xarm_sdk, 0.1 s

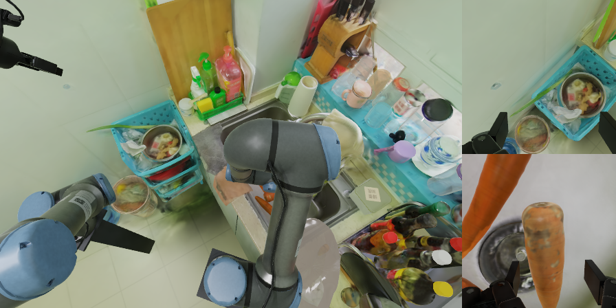R 529 -372 -133, 19 -7 -98, 98 -5 19, 65. L 369 373 430, 48 3 -88, 3 -100 -2, 87. Camera 26 -315 945, 43 14 -89, 31 -95 0
right.set_servo_cartesian([528.8, -372.2, -133.0, 168.8, 3.2, 86.2])
right.set_gripper_position(626)
left.set_servo_cartesian([369.2, 372.6, 430.1, -178.9, -28.8, 1.3])
left.set_gripper_position(845)

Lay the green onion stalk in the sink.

right.set_servo_cartesian([516.6, -366.4, -101.8, 169.1, 2.2, 79.7])
right.set_gripper_position(625)
